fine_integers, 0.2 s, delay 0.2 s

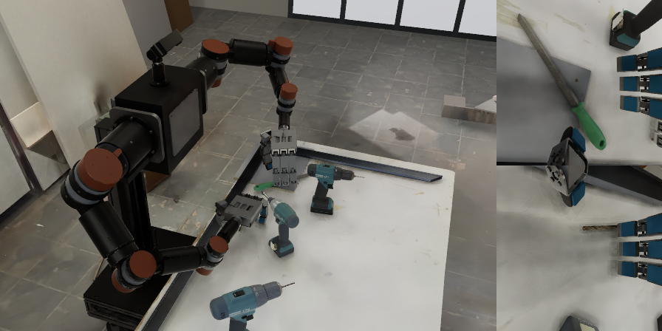R 332 -113 23, -7 3 -100, -59 -81 2, 74, tips -100 -54 143, -120 -141 144, -95 -162 142, -67 -176 139. L 384 186 80, 4 8 -100, 73 -68 -2, 75, tips -103 54 141, -119 147 144, -90 161 142, -58 169 138. Camera 871 -1475 1294, -28 78 -56, 94 34 0
33205,-11291,2326,-29748,9717,1261,7359,-9999,-5372,14279,-11963,-14090,14450,-9538,-16206,14197,-6655,-17625,13893,38419,18583,8019,-28303,-12262,-1109,7489,-10255,5434,14128,-11909,14671,14378,-9037,16139,14221,-5801,16875,13751

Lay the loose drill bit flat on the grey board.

32822,-9480,2224,-29760,9703,1253,7696,-9995,-5431,14250,-12050,-14213,14463,-9522,-16182,14195,-6638,-17596,13890,38432,18590,7991,-28304,-12254,-1123,7676,-10245,5496,14099,-11890,14640,14376,-9019,16108,14218,-5765,16808,13735
